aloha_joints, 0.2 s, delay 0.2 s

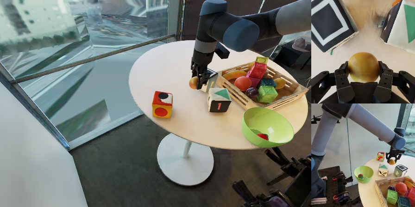R joints -191 -59 91 -122 -90 102, 664 7 87, -1 0 -100, -92 39 0, 53. Camera 320 451 501, 58 -38 -72, -55 -84 0
[-3.332, -1.032, 1.587, -2.124, -1.576, 1.776, 0.63]

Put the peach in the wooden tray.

[-3.335, -1.040, 1.585, -2.117, -1.576, 1.777, 0.16]
